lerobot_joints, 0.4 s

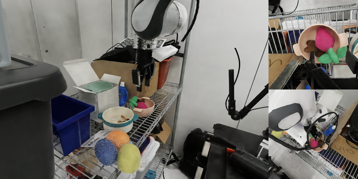R joints -7 34 -8 -105 -2 144 -12, 644 -182 147, 5 -11 -99, 2 99 -11, 60. Camera 347 328 365, 52 -77 -37, -82 -57 3
{"j1.pos": -6.9, "j2.pos": 34.2, "j3.pos": -8.4, "j4.pos": -105.1, "j5.pos": -2.0, "j6.pos": 143.9, "j7.pos": -11.9, "grip.pos": 68}

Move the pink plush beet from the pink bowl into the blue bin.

{"j1.pos": -8.1, "j2.pos": 37.0, "j3.pos": -7.7, "j4.pos": -102.2, "j5.pos": -1.1, "j6.pos": 144.8, "j7.pos": -12.9, "grip.pos": 68}
